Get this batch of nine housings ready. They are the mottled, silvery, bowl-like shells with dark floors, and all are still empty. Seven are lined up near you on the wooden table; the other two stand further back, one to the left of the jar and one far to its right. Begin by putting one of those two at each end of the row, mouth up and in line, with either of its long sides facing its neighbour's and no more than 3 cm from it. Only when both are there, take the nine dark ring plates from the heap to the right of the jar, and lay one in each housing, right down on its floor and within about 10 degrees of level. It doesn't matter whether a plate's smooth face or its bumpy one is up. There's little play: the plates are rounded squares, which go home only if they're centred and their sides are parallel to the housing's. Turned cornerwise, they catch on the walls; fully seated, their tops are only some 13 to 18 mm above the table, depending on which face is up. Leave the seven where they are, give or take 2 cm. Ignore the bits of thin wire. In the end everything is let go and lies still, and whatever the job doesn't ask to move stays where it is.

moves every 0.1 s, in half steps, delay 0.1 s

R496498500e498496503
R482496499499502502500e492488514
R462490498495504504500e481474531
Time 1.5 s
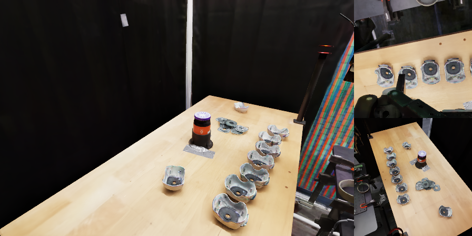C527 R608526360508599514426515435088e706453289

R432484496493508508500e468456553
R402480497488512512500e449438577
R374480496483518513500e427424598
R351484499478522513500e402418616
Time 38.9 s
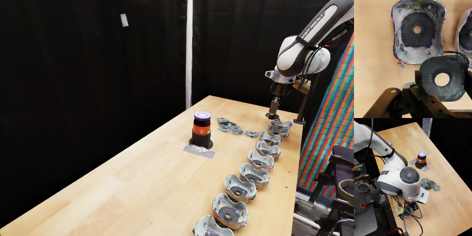C527 R616594440500600501441500420053e645448362

R558524500
R535528500
R517528503
R506528506
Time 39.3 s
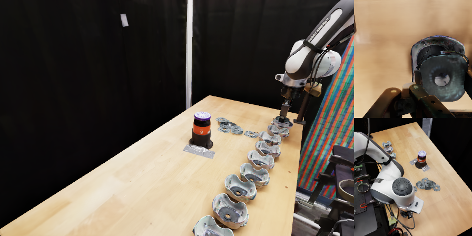C527 R627597439500600500439500421053e648447362

R502526508
R498526511
R498522511
R495520511
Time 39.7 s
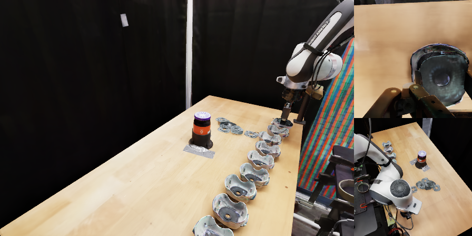C527 R628599438500600500439500420053e648448363

R495516511
R496512514
R496512514
R496510514
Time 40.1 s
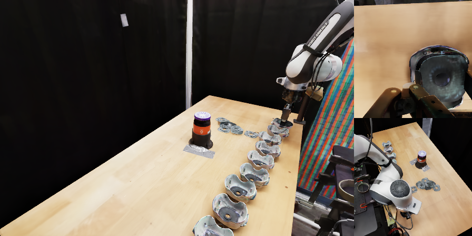C527 R628600437501600500439500420053e647448364

R496510514
R496510514
R497508512
R495506511
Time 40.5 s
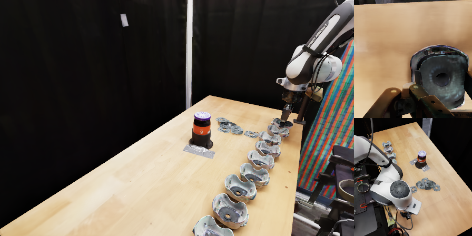C527 R628601438500600500439500420053e647449365

R497502510
R497500505
hold
hold
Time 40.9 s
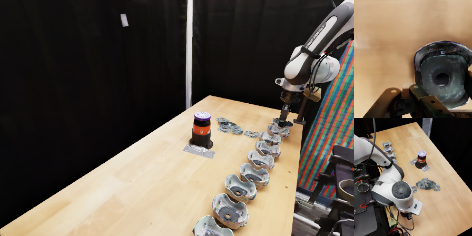C527 R627601439500600501439501420053e647450366

hold
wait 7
R501498498498502499515
R501496498498502499515
R501496498498502499515
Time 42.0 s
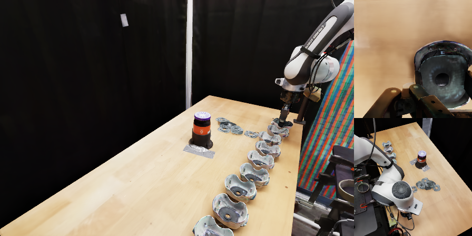C527 R627601439500600501440501420057e647450366

R501496498498502499507
R500480500
R500464500
R477442503
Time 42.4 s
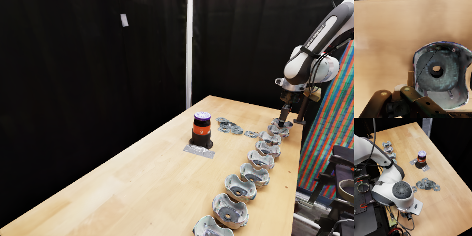C527 R627601439500600500439500421068e647449365

R454424503
R406436504
R369456507
R347478510
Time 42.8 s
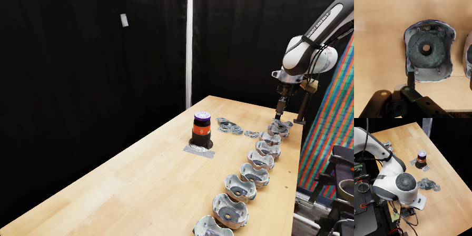C527 R619592440500600499439499421068e647447361

R336496513
R336508520
R337514525
R351518529
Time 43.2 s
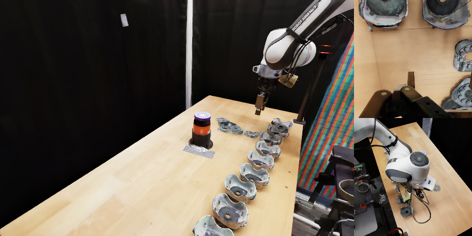C527 R594587440499600500439499421068e641449360

R363518529
R386518527
R405518526
R430518523
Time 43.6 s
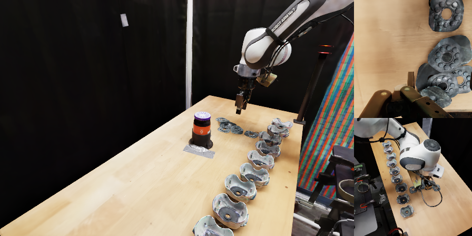C527 R576587441499600499439499421068e633454363

R448516520
R470516515
R484516511
R493514508
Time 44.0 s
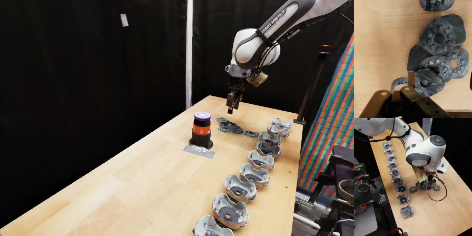C527 R567588443499600499439499421068e628458365

R496514507
R497512505
R497512505
R495512504
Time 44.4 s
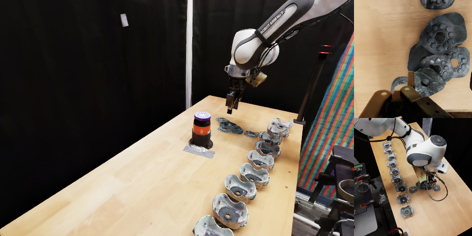C527 R566588444500600500439500421068e628459365

R496508502
R497504501
hold
hold
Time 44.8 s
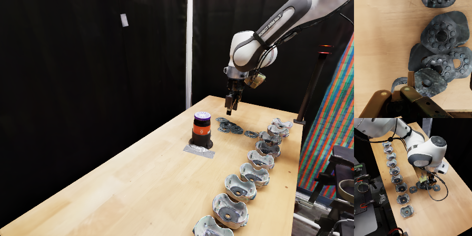C527 R566590444501600500439500421068e627460366

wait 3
R509510489499522502500
R515520479501546503500
R524538463501576503500
R531550453502596504500
